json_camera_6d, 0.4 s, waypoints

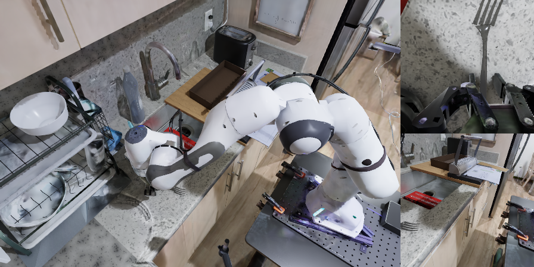R -186 224 995, 1 64 76, -1 76 -64, 35. Camera 1074, 0 -64 -77
{"arm": {"position": [-0.186, 0.224, 0.995], "rotation": [1.000, 0.003, -0.019, -0.015, 0.764, -0.645], "gripper": 0.035}}

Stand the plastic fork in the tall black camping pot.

{"arm": {"position": [-0.187, 0.226, 0.998], "rotation": [1.000, 0.003, -0.004, -0.005, 0.767, -0.642], "gripper": 0.000}}
